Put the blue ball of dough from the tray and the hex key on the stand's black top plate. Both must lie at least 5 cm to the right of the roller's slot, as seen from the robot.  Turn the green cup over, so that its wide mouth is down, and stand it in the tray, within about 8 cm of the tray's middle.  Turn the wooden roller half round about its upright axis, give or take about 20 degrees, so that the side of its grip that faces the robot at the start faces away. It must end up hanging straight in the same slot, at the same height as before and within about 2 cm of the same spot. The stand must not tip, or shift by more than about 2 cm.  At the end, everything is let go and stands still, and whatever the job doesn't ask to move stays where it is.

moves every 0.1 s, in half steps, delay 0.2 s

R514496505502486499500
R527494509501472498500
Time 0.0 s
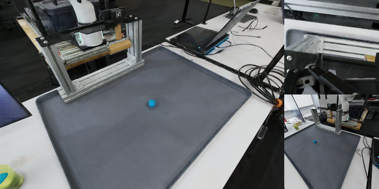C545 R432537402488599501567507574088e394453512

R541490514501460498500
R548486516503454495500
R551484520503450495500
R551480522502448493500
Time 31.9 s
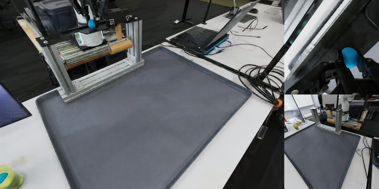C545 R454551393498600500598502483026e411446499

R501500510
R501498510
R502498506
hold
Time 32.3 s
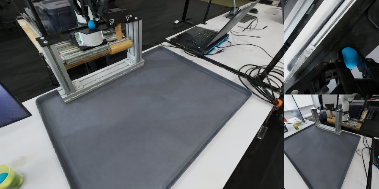C545 R453552394500600500599500484026e411447500

hold
hold
hold
hold
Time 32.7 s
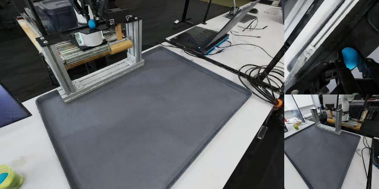C545 R453551395500600500599500484026e411447501

R501500498502500499527
R501500498502500499527
R499500498502500499527
R499500498500500500518
R499500498500500500508
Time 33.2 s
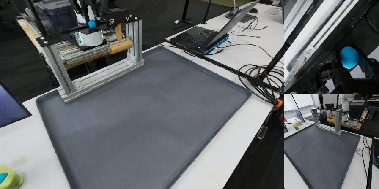C545 R454551395500600500599500484044e411447501

hold
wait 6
R503470497500498500500
R507442496500496500500
R536426486502486499500
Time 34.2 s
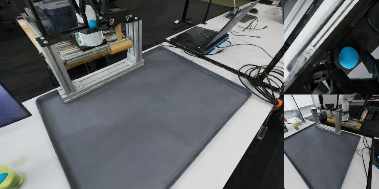C545 R454551395500600499599499484052e410447501

R561420482502476501500
R584432480505470503500
R593450477507468502500
R594468473507468504500
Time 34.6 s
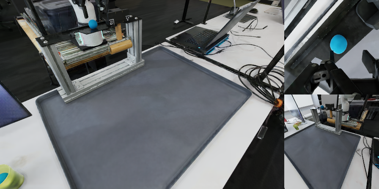C545 R460540391502600496600498494052e411446500

R594480473509468504500
R597484475510468506500
R599486476510466506500
R573488485507476504500
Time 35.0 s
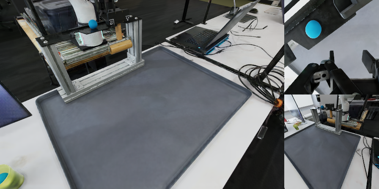C545 R473536386502600496599498510052e414445492

R573496495507476504500
R578502504507474504500
R588504512507470504500
R596514520507466504500
